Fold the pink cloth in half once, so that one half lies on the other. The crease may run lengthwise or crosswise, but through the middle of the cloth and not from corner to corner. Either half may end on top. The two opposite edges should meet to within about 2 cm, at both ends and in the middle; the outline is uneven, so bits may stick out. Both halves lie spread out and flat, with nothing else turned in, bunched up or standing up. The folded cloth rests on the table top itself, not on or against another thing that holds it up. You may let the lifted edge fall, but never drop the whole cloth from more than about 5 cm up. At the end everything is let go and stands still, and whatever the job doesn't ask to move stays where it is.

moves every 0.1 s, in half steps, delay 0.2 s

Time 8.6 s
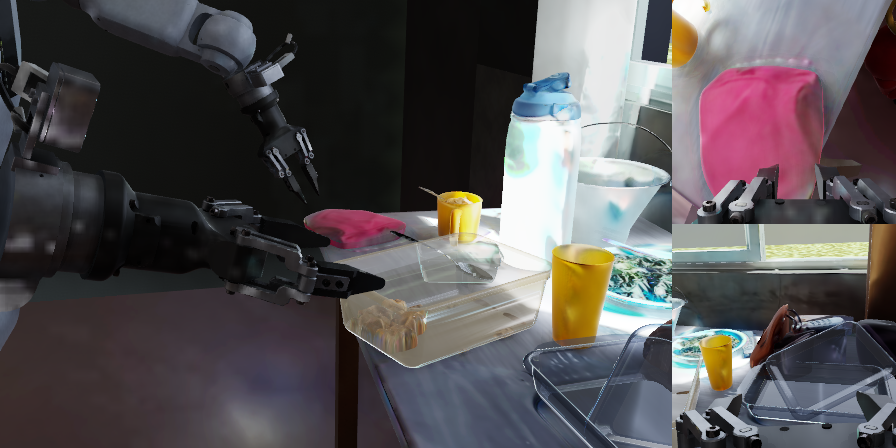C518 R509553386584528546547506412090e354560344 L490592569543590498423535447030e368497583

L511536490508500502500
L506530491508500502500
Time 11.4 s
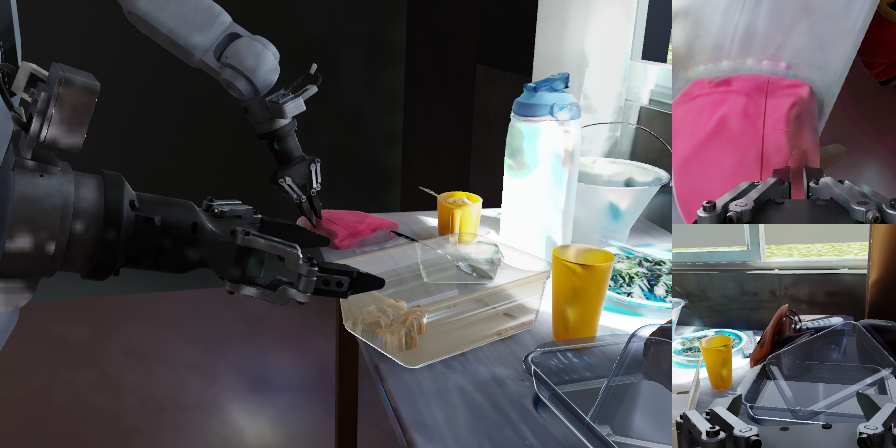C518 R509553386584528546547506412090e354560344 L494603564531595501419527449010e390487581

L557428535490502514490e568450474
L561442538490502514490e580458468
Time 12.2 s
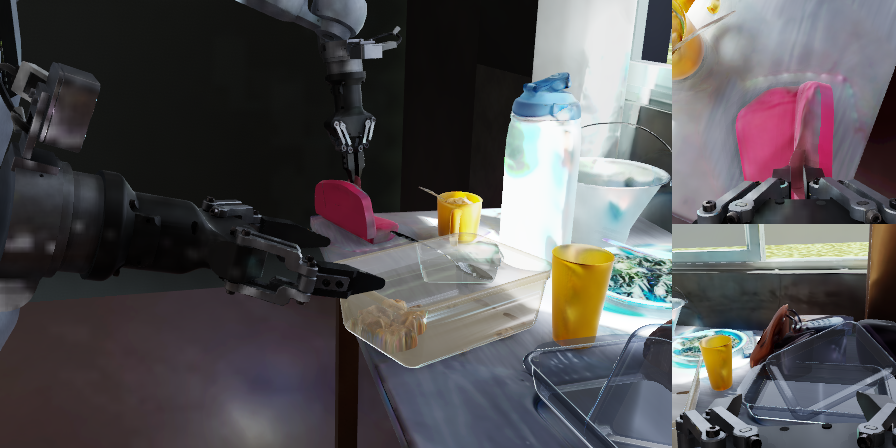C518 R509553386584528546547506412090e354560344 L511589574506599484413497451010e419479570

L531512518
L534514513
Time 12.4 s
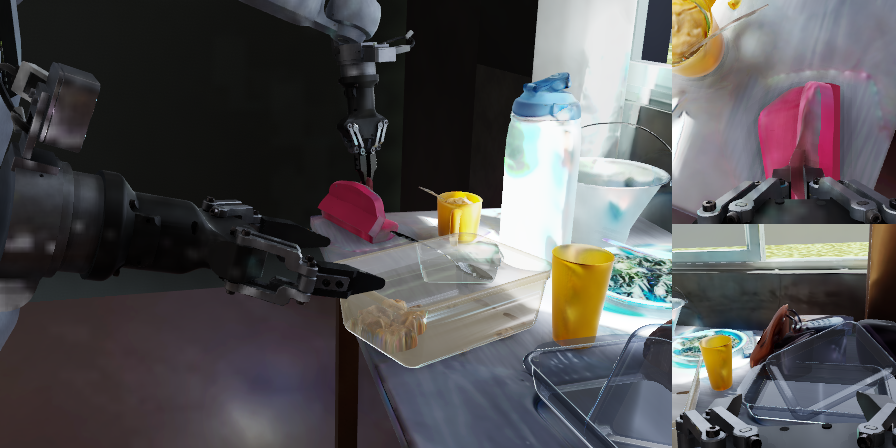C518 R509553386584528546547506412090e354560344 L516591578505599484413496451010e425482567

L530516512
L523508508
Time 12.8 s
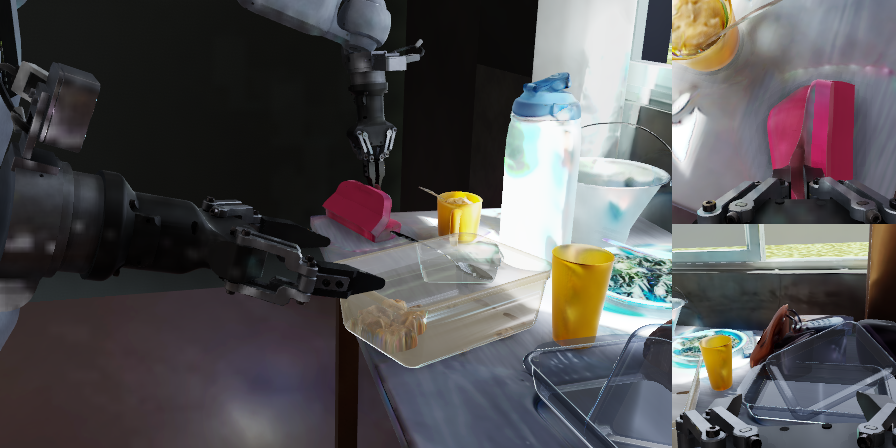C518 R509553386584528546547506412090e354560344 L519594580504599484413496451010e431487564

L516508502
L516508502
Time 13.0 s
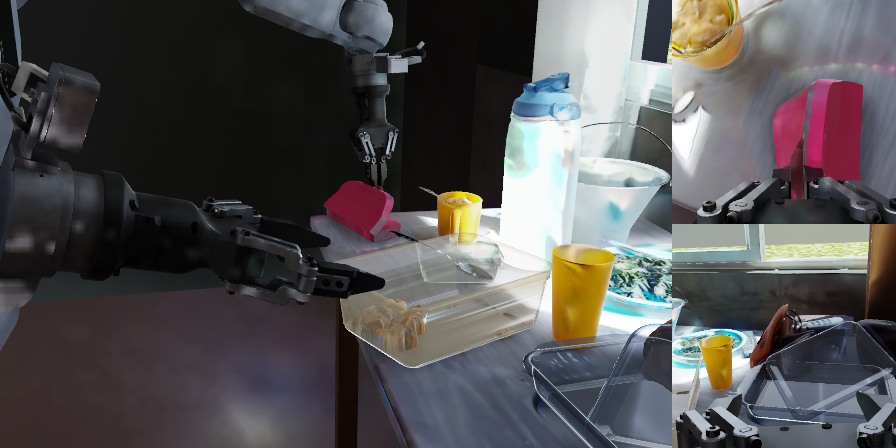C518 R509553386584528546547506412090e354560344 L520596581504599484413496451010e432488563

L516508502
L516508502
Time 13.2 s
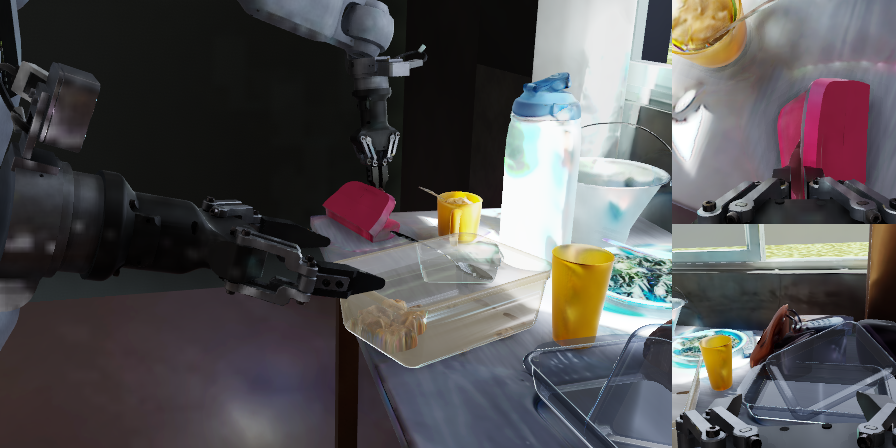C518 R509553386584528546547506412090e354560344 L521597582504599484413496451010e433490562

L513506499
L509502498
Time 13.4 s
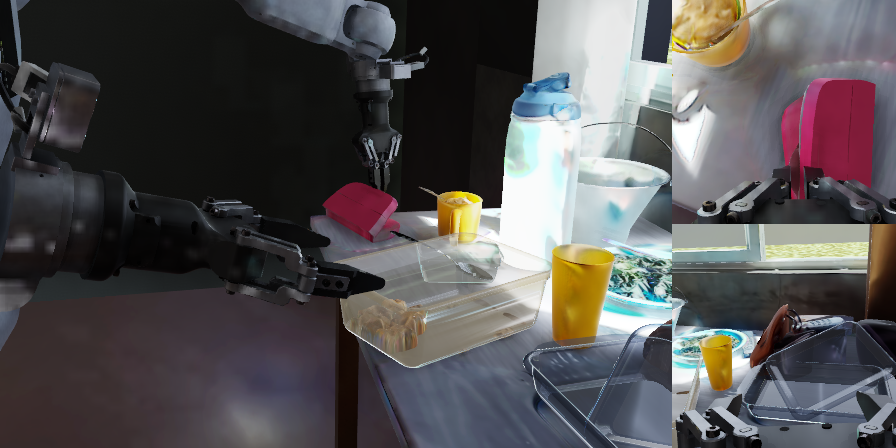C518 R509553386584528546547506412090e354560344 L522598582505599484413496451010e434491562

L509500496
L509498496
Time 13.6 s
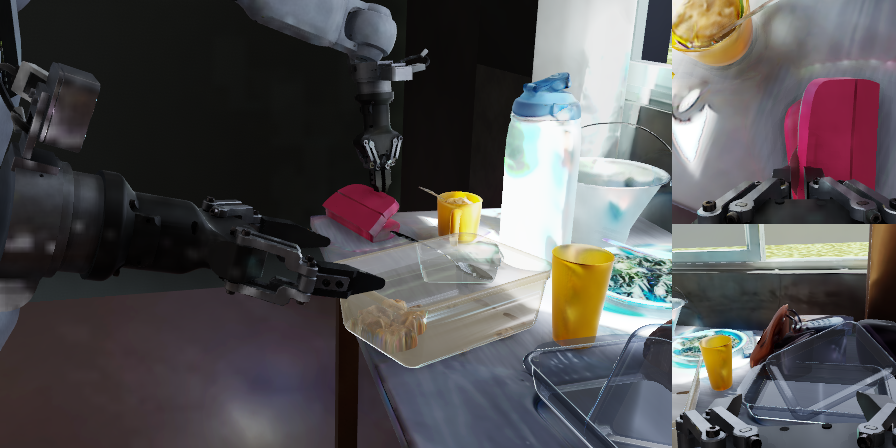C518 R509553386584528546547506412090e354560344 L522599582505599484413496450010e435492561

L507498496
L507498496
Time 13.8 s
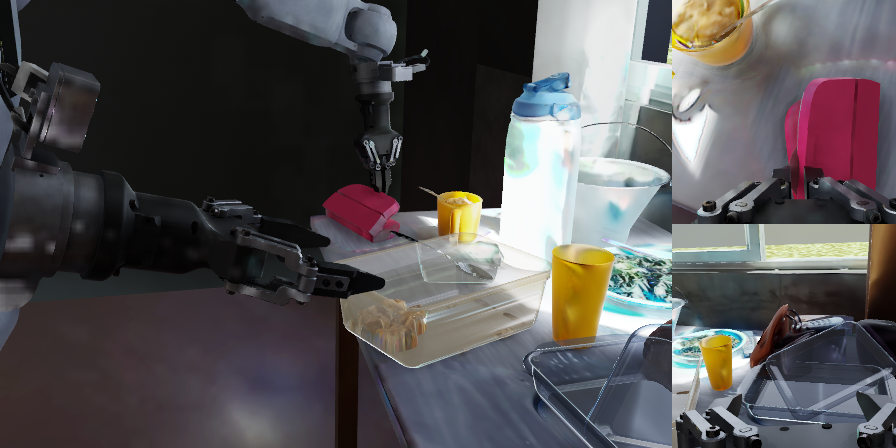C518 R509553386584528546547506412090e354560344 L522599583505599484413496450010e435492561

L507498496
L507498498
L504498499
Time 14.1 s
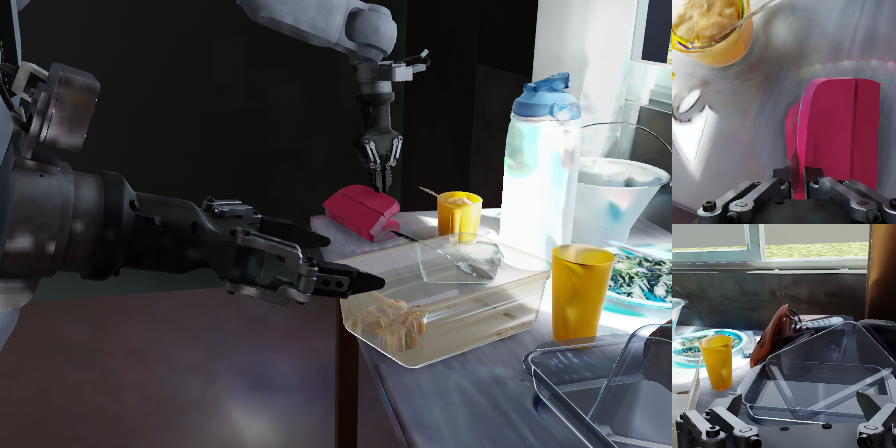C518 R509553386584528546547506412090e354560344 L523599582505599484413496450010e435492561

hold
hold
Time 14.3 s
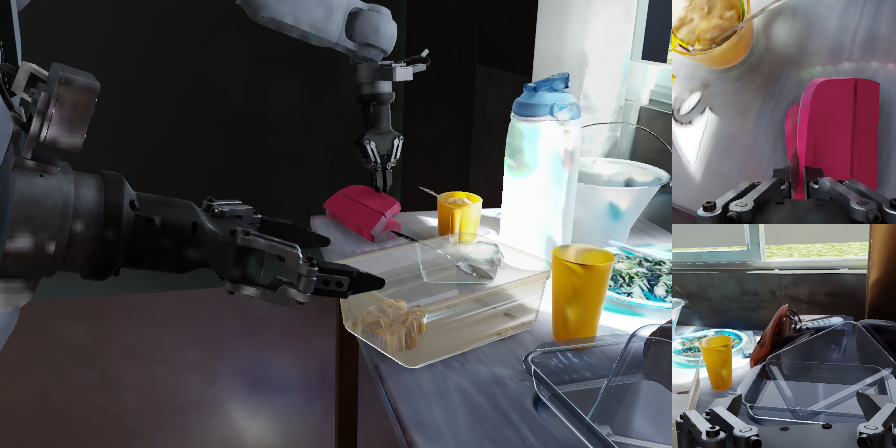C518 R509553386584528546547506412090e354560344 L523599582505599484413497451010e435492561

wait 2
L508500502500502498514
L515500506500502498505
L518496511501500496518
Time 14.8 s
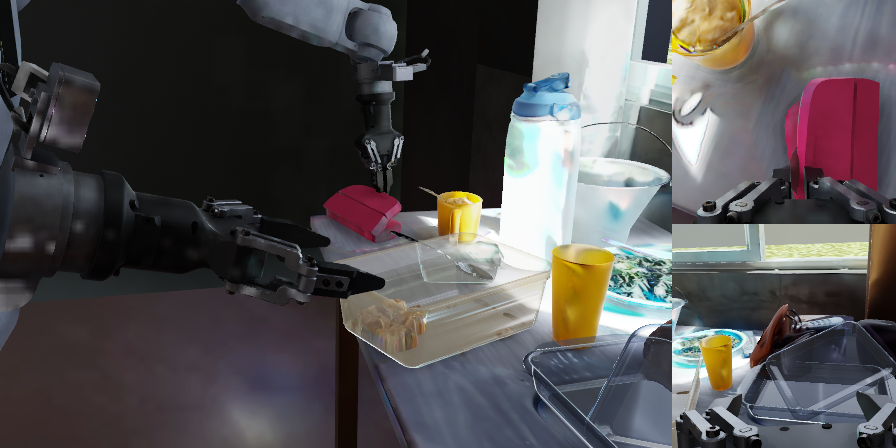C518 R509553386584528546547506412090e354560344 L523599582506599484413497451010e435492561

L517492515503498497513
L511470515506498491510
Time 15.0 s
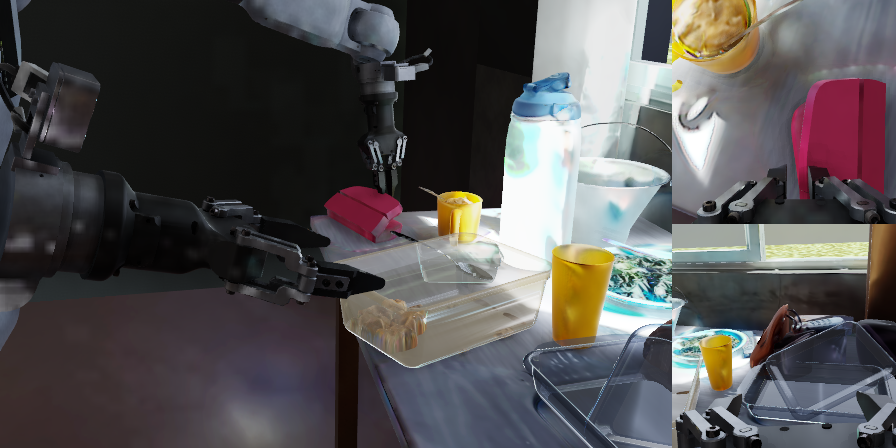C518 R509553386584528546547506412090e354560344 L525598582507599484412498452018e436493560

L505454512510498486500
L474428512508496484500
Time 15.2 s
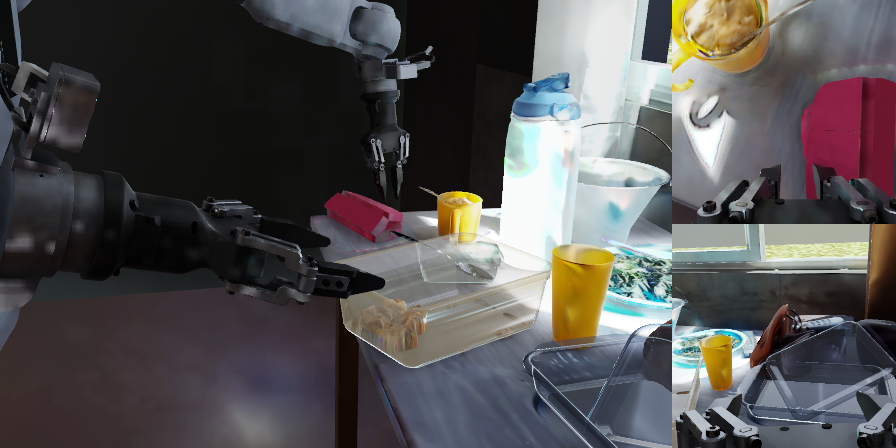C518 R509553386584528546547506412090e354560344 L526598584508599485413499451027e436493560

L450418510508498485500
L424424514505500489500
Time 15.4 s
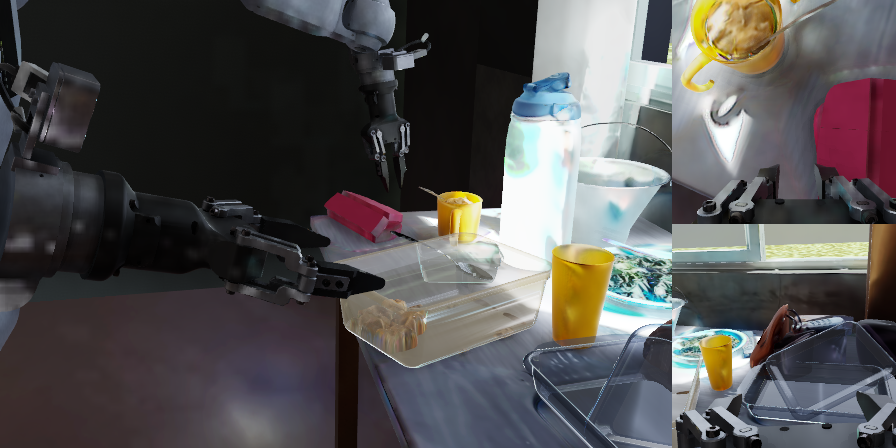C518 R509553386584528546547506412090e354560344 L527591586515598490414508450029e430486564

L412438515504500491500
L441470512
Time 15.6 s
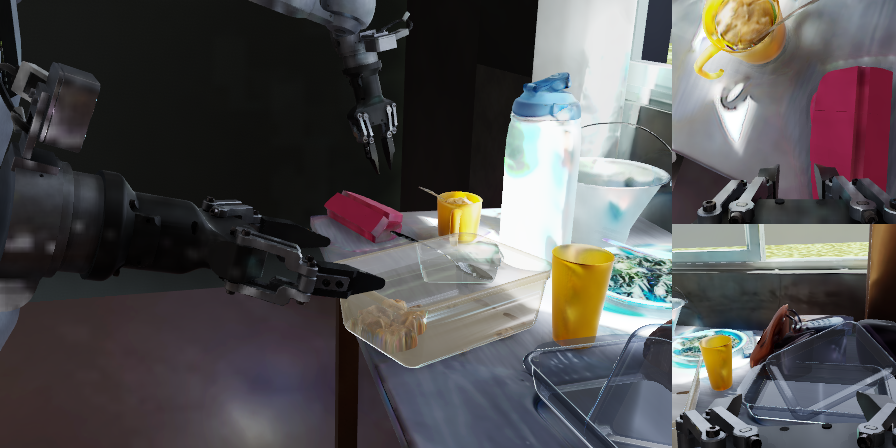C518 R509553386584528546547506412090e354560344 L522583588520598493415514450029e418479570

L481492495
L497500495
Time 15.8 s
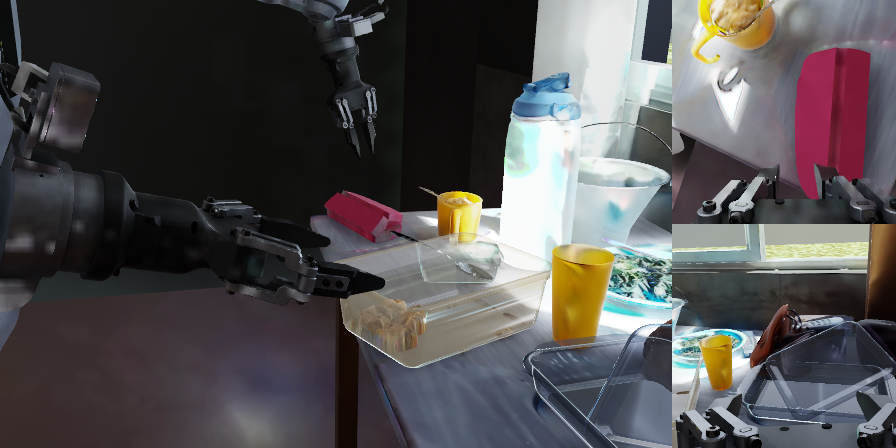C518 R509553386584528546547506412090e354560344 L514578590523597495416517449029e408476574

hold
hold
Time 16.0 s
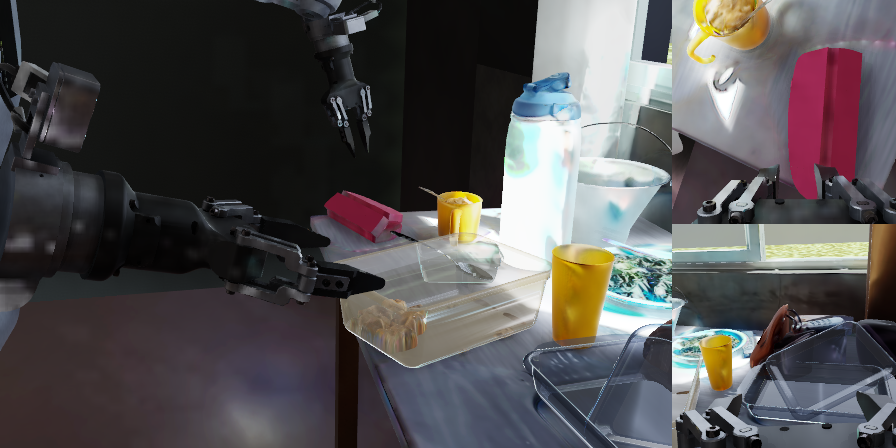C518 R509553386584528546547506412090e354560344 L512577589523597494415517450029e405476575

hold
hold
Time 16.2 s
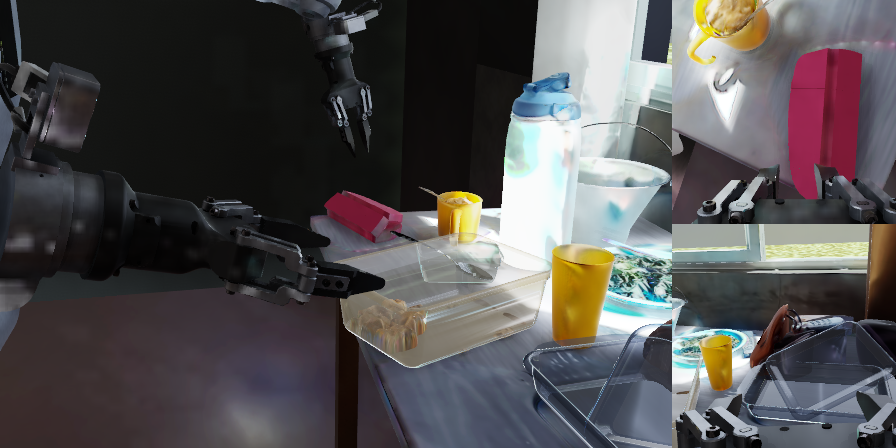C518 R509553386584528546547506412090e354560344 L513577589523597494415517450029e405476575

hold
hold
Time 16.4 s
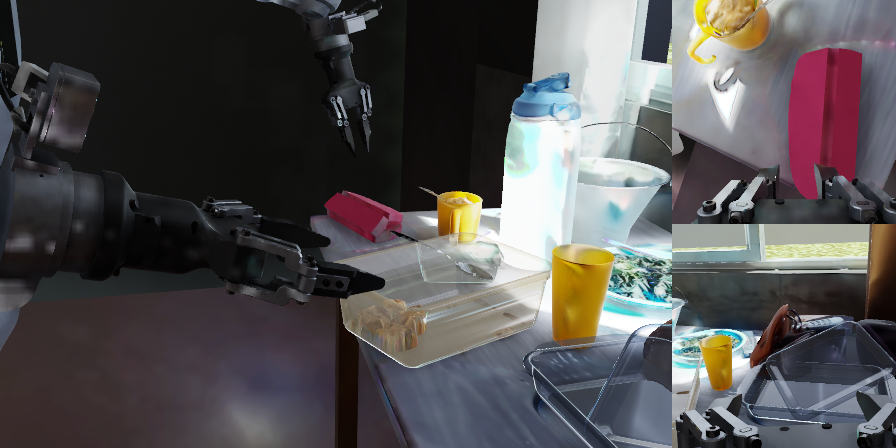C518 R509553386584528546547506412090e354560344 L512577589523597495415517450029e405475575

hold
hold
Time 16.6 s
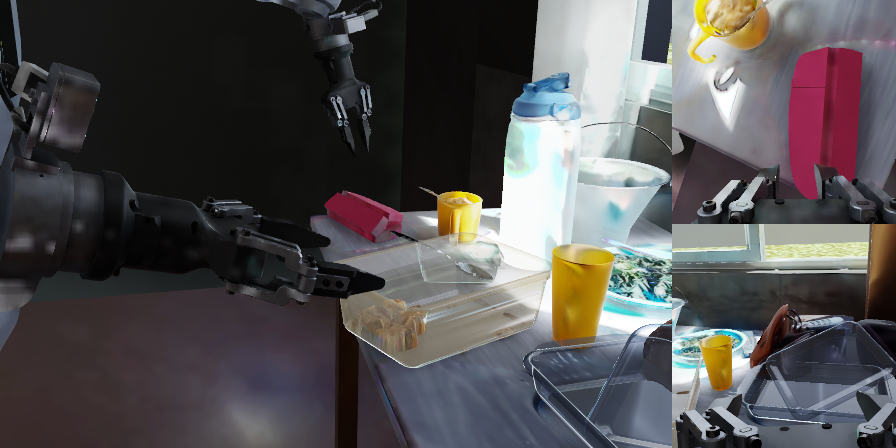C518 R509553386584528546547506412090e354560344 L512577589523597495415517450029e405475575

hold
hold
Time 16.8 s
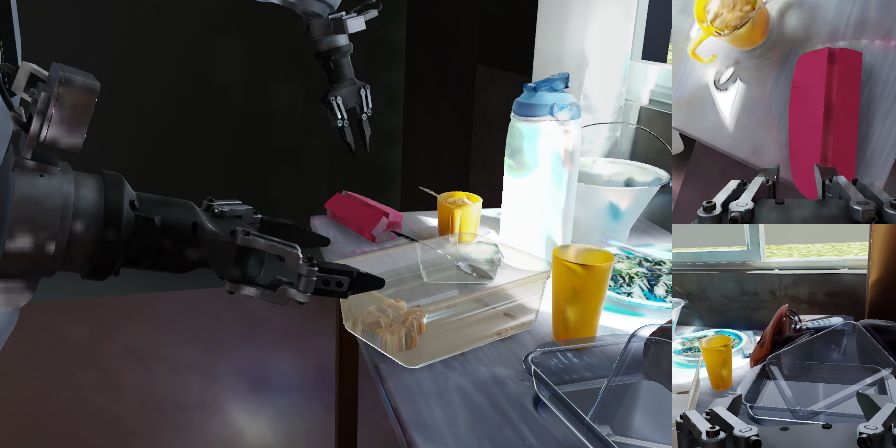C518 R509553386584528546547506412090e354560344 L512577590523597495415517450029e405475575

hold
hold
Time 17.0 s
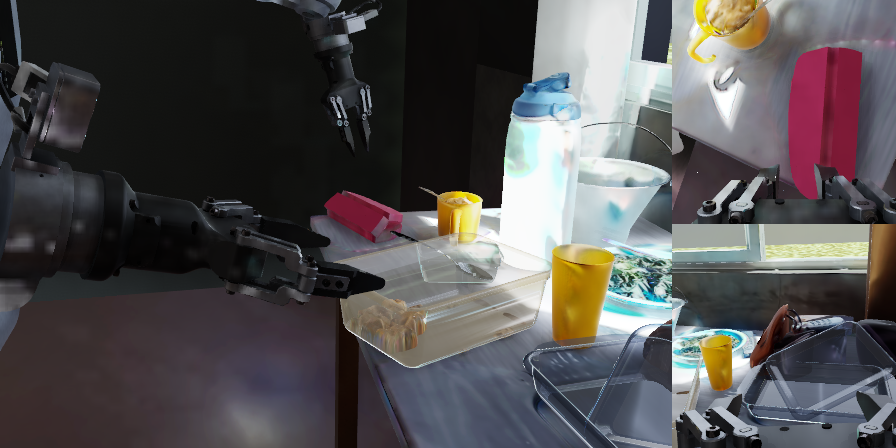C518 R509553386584528546547506412090e354560344 L512577590523597495415517450029e405475575

hold
hold
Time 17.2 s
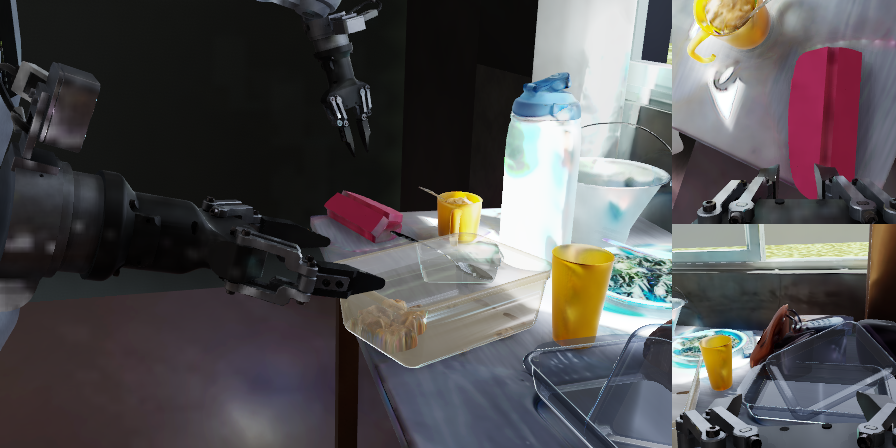C518 R509553386584528546547506412090e354560344 L512577590523597495415517450029e405475575

done
